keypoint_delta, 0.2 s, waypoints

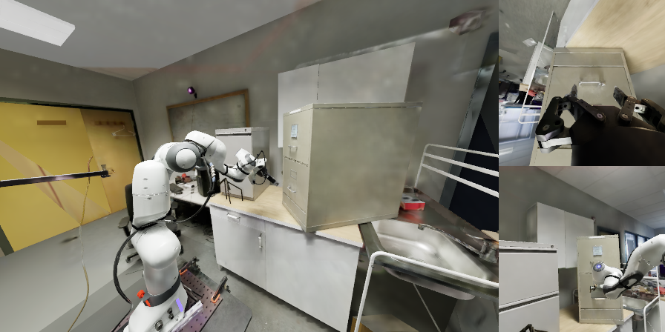R 172 347 930, 74 66 13, -16 -1 99, 88. Camera 637, -1 23 97, 100 4 0

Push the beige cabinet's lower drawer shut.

done
